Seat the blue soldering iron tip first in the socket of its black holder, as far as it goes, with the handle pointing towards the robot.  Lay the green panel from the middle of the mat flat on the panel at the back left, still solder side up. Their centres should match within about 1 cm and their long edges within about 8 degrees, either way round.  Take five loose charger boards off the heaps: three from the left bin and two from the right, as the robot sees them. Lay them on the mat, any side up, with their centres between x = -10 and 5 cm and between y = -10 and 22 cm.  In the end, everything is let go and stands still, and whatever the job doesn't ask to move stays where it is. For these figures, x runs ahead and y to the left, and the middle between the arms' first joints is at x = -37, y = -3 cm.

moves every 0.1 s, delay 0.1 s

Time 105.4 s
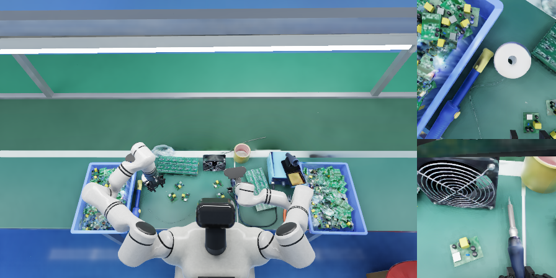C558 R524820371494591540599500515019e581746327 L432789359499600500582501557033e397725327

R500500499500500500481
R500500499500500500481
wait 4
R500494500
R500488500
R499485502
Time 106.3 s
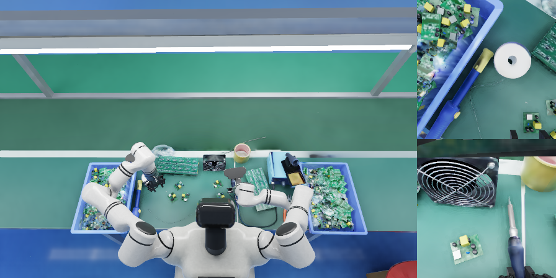C558 R525819370494591540599500515019e580745327 L432789359499600500582501557033e397725327

R500484502
R500484502
R500487502
R499487502
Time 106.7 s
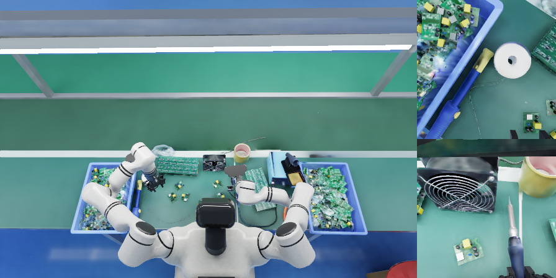C558 R525813370494591540599500514019e580743329 L432789359499600500582501557033e397725327

R499485502
R499484502
R500484502
R500484502
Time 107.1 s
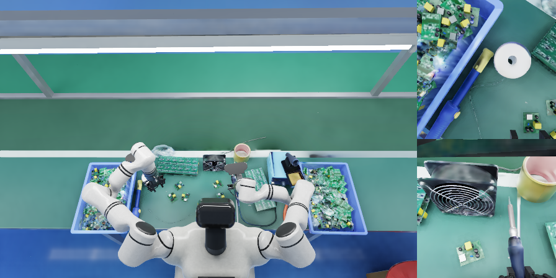C558 R524808370494591540599500514019e580741331 L432789359499600500582501557033e397725327

R500486502
R499487501
R499485501
R499484502
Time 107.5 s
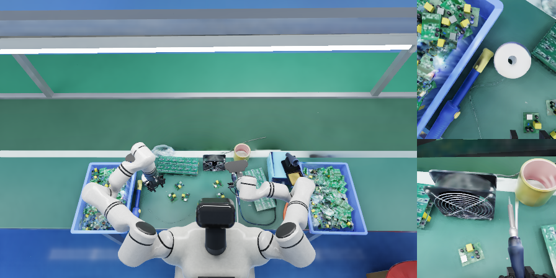C558 R524802370494591540599500514019e579739333 L432789359499600500582501557033e397725327

R500484502
R500484502
R500487502
R499492501
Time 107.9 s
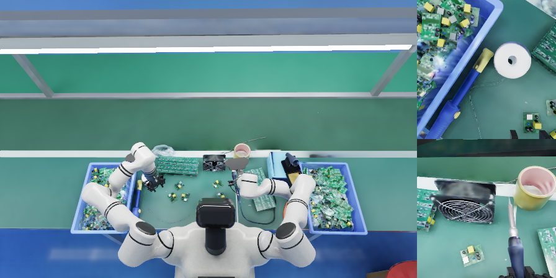C558 R525797370494591540599500514019e579736335 L432789359499600500582501557033e397725327

R499497501
R499498501
R499499501
R499499501
R499499501
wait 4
R505499501e505499499
R518498502498501499490e514497495
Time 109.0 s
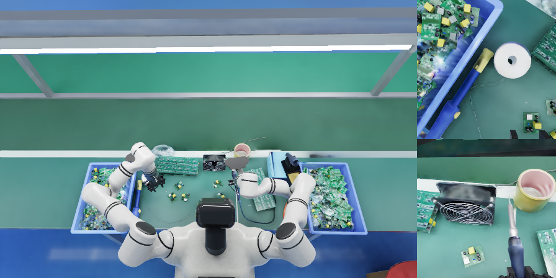C558 R525795370494591541599500515019e579735335 L432789359499600500582501557033e397725327

R537497502496503498490e526494489
R554495500495505498490e538490483
R567491497494505497490e546485475
R575487492494504496490e549480469
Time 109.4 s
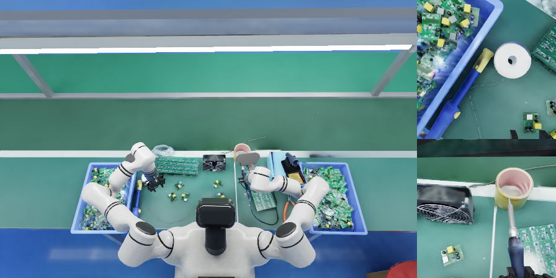C558 R540793371497593536599499512019e590732330 L432789359499600500582501557033e397725327

R578482486495503495490e549474462
R578478479495501494490e546469457
R573474474496499493490e539465454
R566472470496498492490e532462454
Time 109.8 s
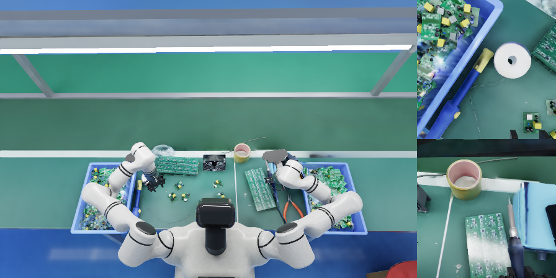C558 R569784365503595530599493512019e608721316 L432789359499600500582501557033e397725327

R556472468496496491490e523461458
R545473470496495491490e516463462
R534478473496495492490e510467469
R524483479497496494490e505475477
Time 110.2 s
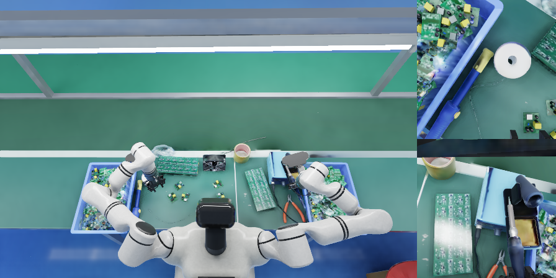C558 R589772354512596526596482520019e617707300 L432789359499600500582501557033e397725327

R514491486497498496490e502485485
R506497493e501494494
R502500497
R501501498
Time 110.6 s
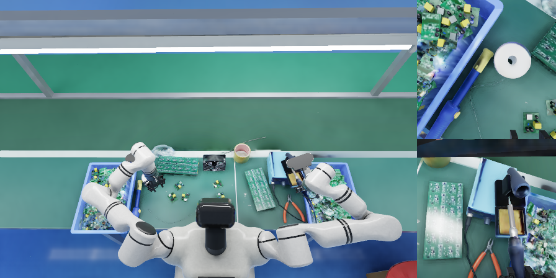C558 R594769350516596524595479524019e618701295 L432789359499600500582501557033e397725327

R501501498
R501501498
R501501498
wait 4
R510501503500499499490e501501496
R529505508498498497490e501503494
R535507509497500496490e501503495
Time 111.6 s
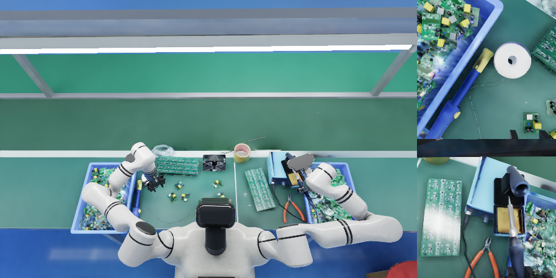C558 R598769350517596523594477526019e618701295 L432789359499600500582501557033e397725327

R519505503498502498490e500501499
R504501501
hold
hold
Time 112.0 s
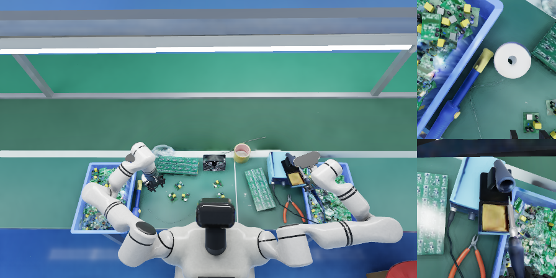C558 R604770351520596521593475526019e618701294 L432789359499600500582501557033e397725327

hold
R499502506500500500490
R498503511499499500490
R496502515498499499490
R496502516498499499490
R496500517497499499490
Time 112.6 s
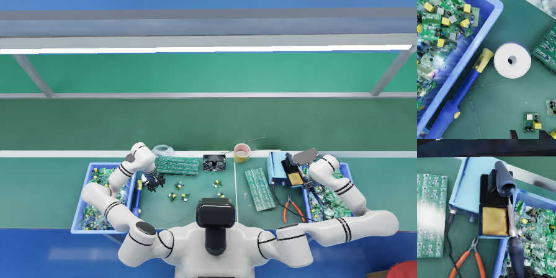C558 R604772355520596518593476527019e617702299 L432789359499600500582501557033e397725327

R497500516495499499490
R497499511
R496498511497500499490
R497499512494500498490
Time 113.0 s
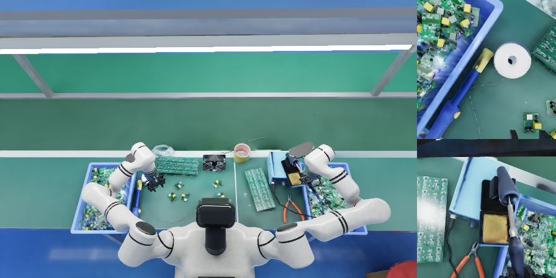C558 R603772360521597513593476528019e615702308 L432789359499600500582501557033e397725327

R496498512496499499490
R496498512496499499490
R497498513494500498490
R496498511496499499490
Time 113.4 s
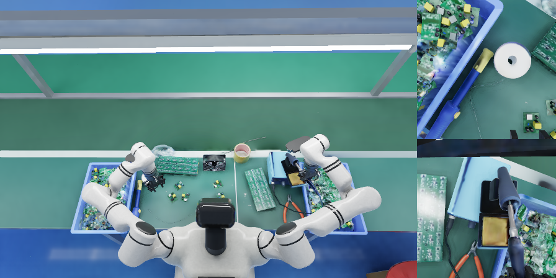C558 R602772364522597505593477530019e611702317 L432789359499600500582501557033e397725327

R495499511496499499490
R498500511494500498490e484492521
R495499515494499499490e481491523
R494497515495499499490
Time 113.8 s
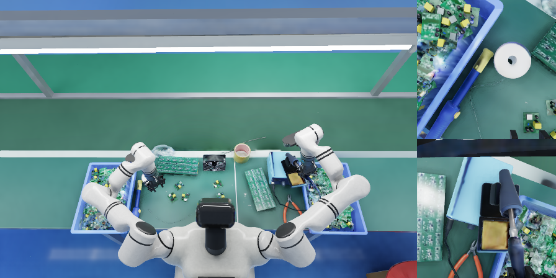C558 R602772368524597497592478532019e605701325 L432789359499600500582501557033e397725327

R495498510497499499490
R497500508498499499490
R499501508498500499490
R498501508498500499490
